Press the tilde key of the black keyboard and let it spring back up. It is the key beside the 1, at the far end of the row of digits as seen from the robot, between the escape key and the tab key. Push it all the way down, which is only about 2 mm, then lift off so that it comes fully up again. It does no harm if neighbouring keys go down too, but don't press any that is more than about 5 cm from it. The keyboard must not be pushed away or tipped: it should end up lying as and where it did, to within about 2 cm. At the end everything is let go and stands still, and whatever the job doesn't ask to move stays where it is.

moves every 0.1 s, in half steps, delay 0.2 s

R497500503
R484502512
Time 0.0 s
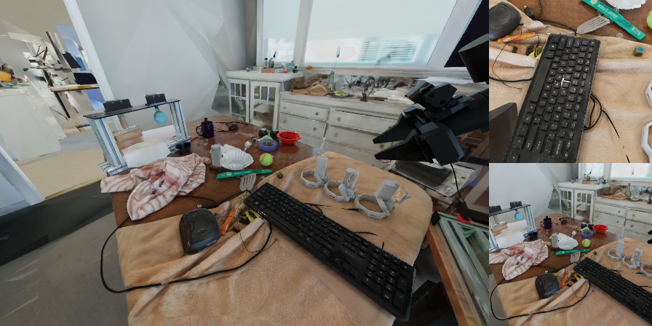C531 R570543333437566541555501583086

R466508522499500496500
R450510534497502495500
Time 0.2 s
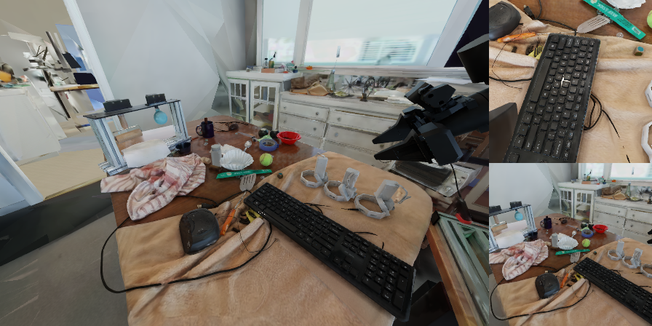C531 R569543334438567541555501583086

R437518545497502495500
R426526552497500495500
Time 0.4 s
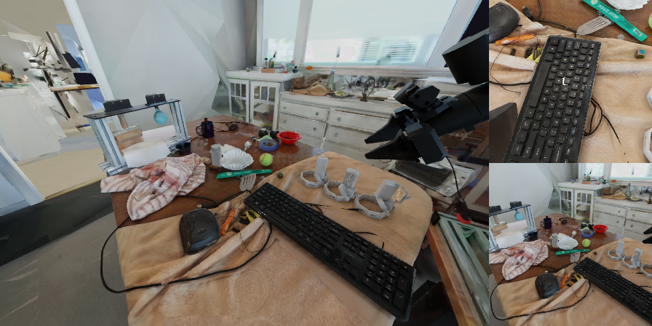C531 R564544337439568540555501583086

R415540558496500493500
R410552564496502491500
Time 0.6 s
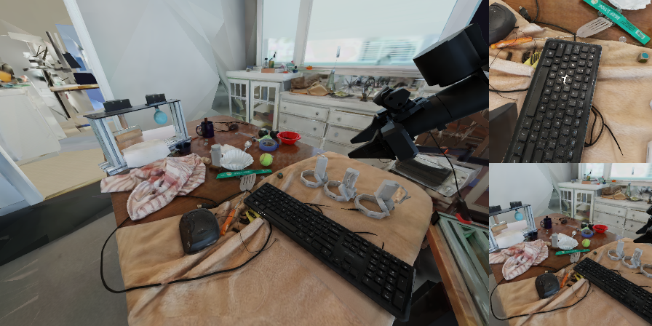C531 R556547342441570540556501583086

R408564566496502493500
R410576566496500493500
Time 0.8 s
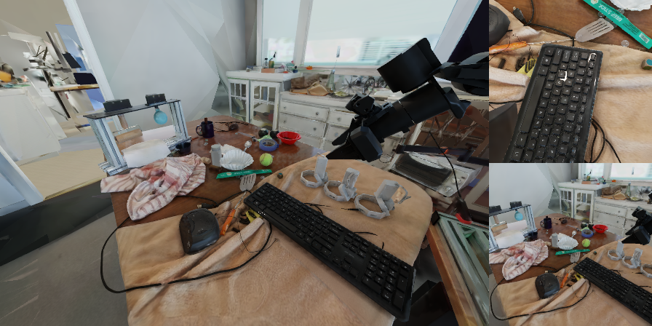C531 R547553348443573538556500583086

R412586565498500492500
R419596560498502490500
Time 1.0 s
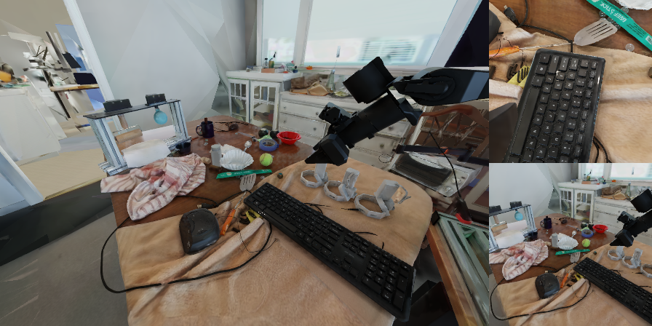C531 R538561355445575538557500582086

R430600555496502493500
R441598546496502493500
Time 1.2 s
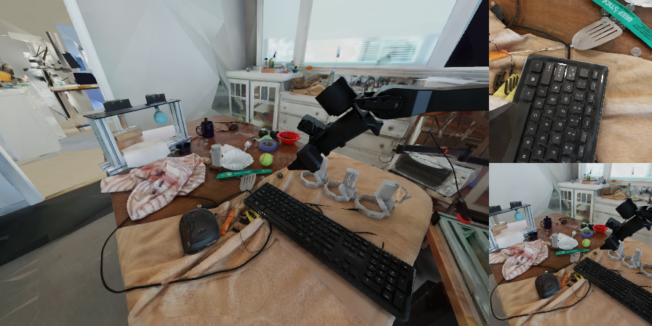C531 R530571361448577537557499582086

R454588541497500495500
R464576531499500494500
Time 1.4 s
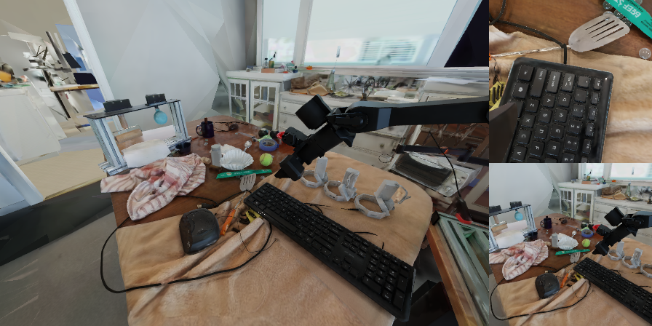C531 R524581366450579536557499582086

R474556522
R485532514
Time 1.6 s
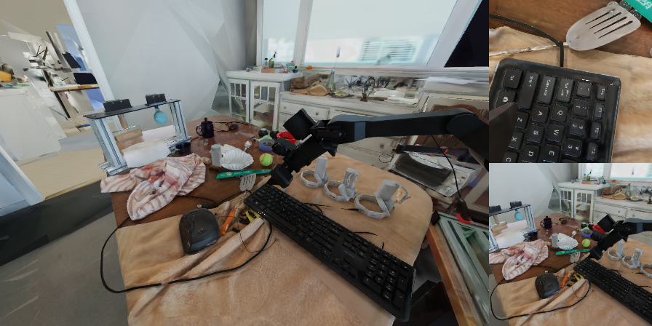C531 R520590369452580535557498582086

R493512506
hold
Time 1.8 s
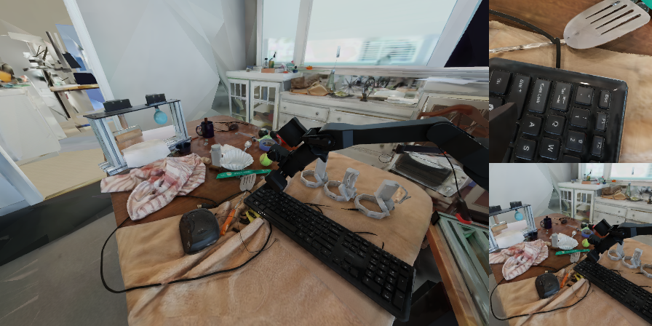C531 R518594370452581535557498582086

hold
hold
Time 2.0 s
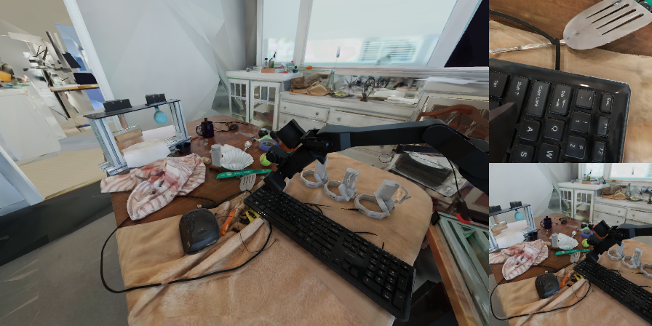C531 R518594370452581535557498582086

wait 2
R497506505500500500460
R493512506500500500460
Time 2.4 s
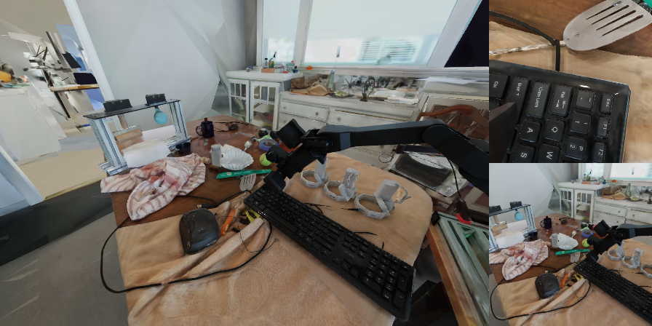C531 R518594370452580535557498582086

R493512506500500500460
R495510505500500500460
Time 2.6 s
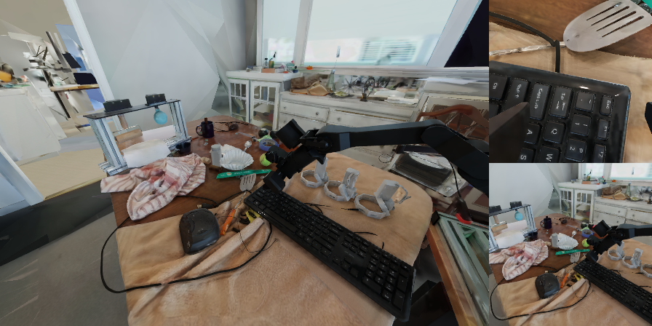C531 R517595371452580535557498582049

R493510504498500500473
R493510506500500500487
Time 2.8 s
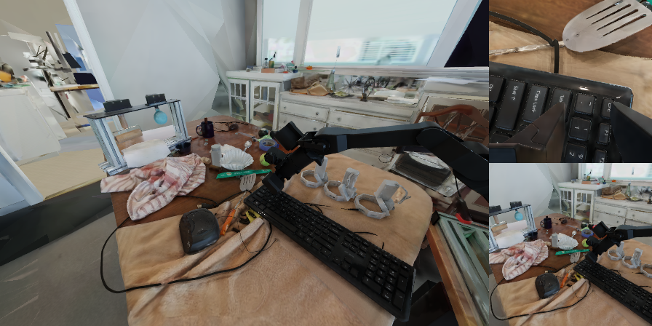C531 R517596371452580535557498582014

R497508505
R497506503
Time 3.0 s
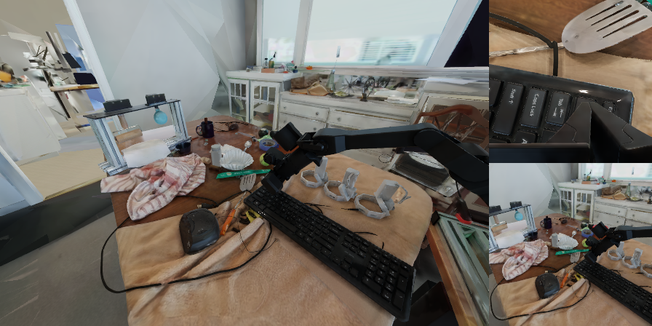C531 R516597372452581535557498582000

R496508501
R496510501
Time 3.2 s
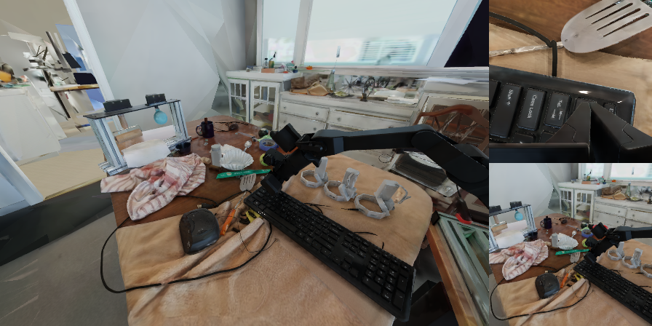C531 R516598372452581535557498582000

R496510501
R498510502
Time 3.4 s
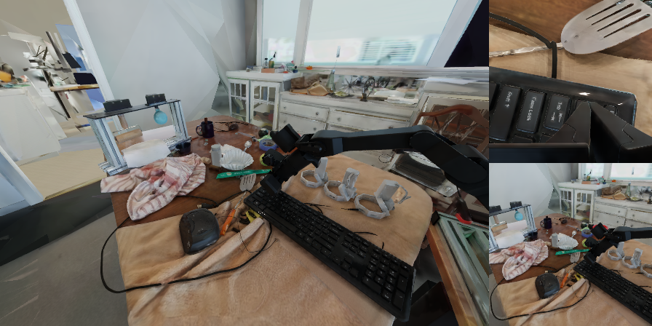C531 R516598372452580535557498582000

R498508502
R498508500
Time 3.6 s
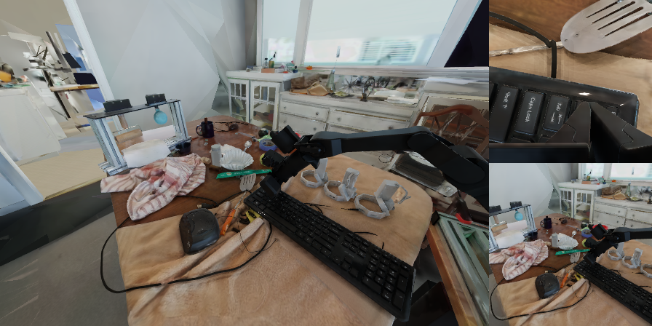C531 R516599372452581535557498582000

R500512500
R500512500
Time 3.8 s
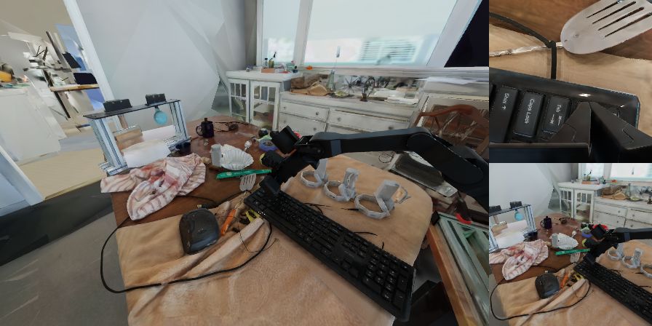C531 R515600372452580535557498582000

R500512500
R500510500
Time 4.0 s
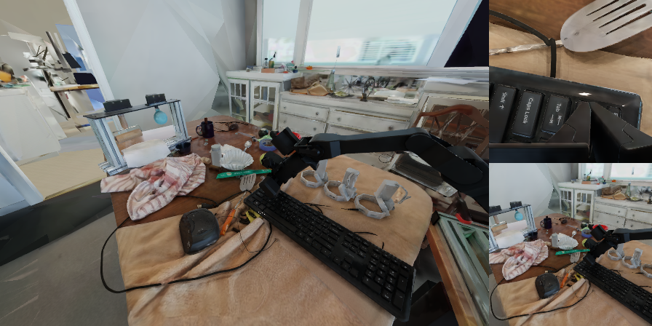C531 R515601372452580535557498582000

R502512500
R502508500
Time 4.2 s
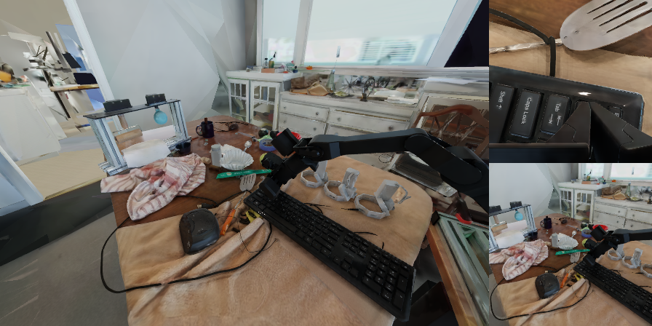C531 R515602372452580535557498582000

R500506500
hold
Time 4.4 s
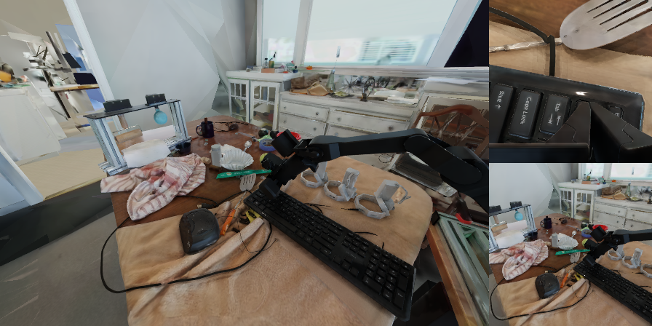C531 R515602372452580536557498582000

hold
hold
